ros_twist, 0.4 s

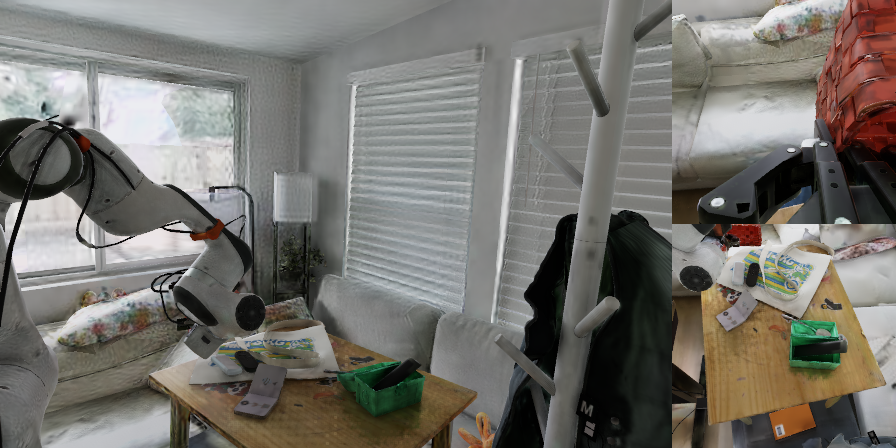R 398 334 98, 3 93 -36, 100 -5 -6, 5. Camera -9 -703 519, 63 76 -14, 77 -63 4

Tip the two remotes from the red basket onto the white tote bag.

twist: {linear: {x: 0.002, y: -0.010, z: 0.035}, angular: {x: -0.47, y: -0.05, z: 0.02}}
gripper: {position: 0.000}
